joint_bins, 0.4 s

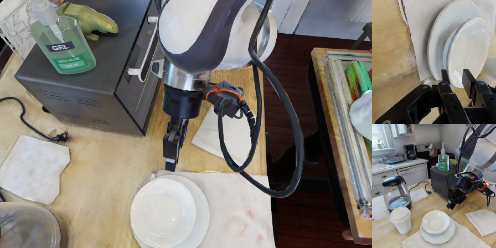R joints -11 20 20 -129 62 144 -35, 545 188 86, 11 64 -76, 14 75 64, 25. Camera 509 346 574, 2 -46 -89, -100 -7 1

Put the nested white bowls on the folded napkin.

130 137 132 129 135 137 122 73
